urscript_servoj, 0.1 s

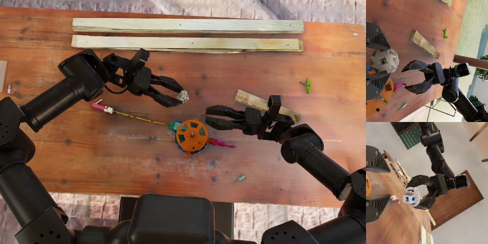R joints -45 -64 83 -93 -89 -12 61, 398 -93 128, 6 100 4, 85 -3 -52, 39. L joints -79 48 -91 -88 65 18 -54, 453 15 149, -14 -86 -50, -97 2 24, 42. Camera 141 -22 1122, 22 2 -97, 7 -100 0
servoj([-0.7838, -1.1246, 1.4558, -1.6277, -1.5517, -0.2096, 1.0569]) # right
rq_move(163) # right
servoj([-1.3865, 0.8349, -1.5865, -1.5415, 1.1431, 0.3157, -0.9366]) # left
rq_move(155) # left

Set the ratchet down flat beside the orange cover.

servoj([-0.7564, -1.0915, 1.3868, -1.6689, -1.7418, -0.0720, 0.9734]) # right
rq_move(160) # right
servoj([-1.2134, 0.8591, -1.5390, -1.4732, 1.2969, 0.1280, -0.9646]) # left
rq_move(255) # left
